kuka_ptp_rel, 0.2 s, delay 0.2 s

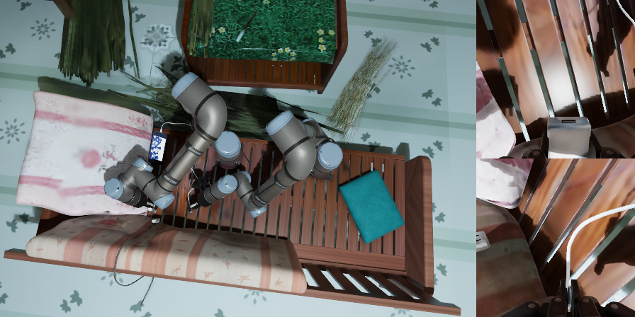R joints 40 -119 -117 8 84 89, -307 385 80, -34 58 -74, 49 -57 -66, 7. L joints 53 -93 -113 -70 106 158, -321 555 151, -8 -28 -96, -25 -92 29, 38. Camera -464 137 1750, 25 3 -97, 12 -99 0

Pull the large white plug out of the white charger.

R: PTP_REL {A1 1.96, A2 3.88, A3 -2.04, A4 -8.34, A5 0.69, A6 -1.03}
R: GRIP(0.0)
L: GRIP(0.0)
